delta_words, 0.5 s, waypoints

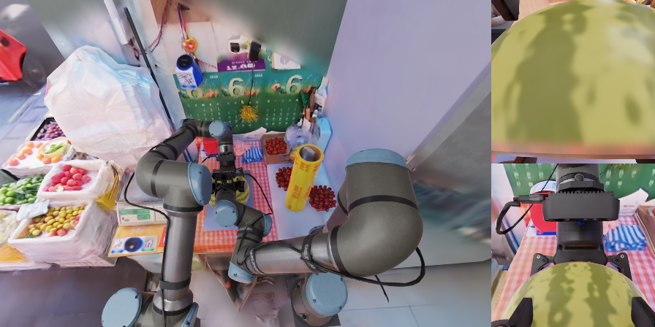R -98 806 549, -7 58 82, 100 1 8, 88. L -98 913 570, 6 56 -83, -100 -1 -7, 87. Camera 1166, -2 78 63, 100 2 0

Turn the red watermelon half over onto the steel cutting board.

R left 1 down 1 away 8 tipaway 0 L left 2 up 21 away 33 tipaway 4
